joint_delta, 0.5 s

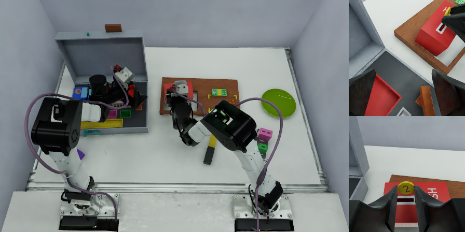R joints 46 132 60 78 39 -3, 451 10 118, 99 12 7, 12 -99 -1, 25. L joints -5 107 45 42 40 13, 441 163 115, 66 -71 -26, -73 -68 0, 88. Camera -166 6 976, 49 0 -87, 1 -100 0

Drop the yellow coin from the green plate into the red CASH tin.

R501518501510500500487
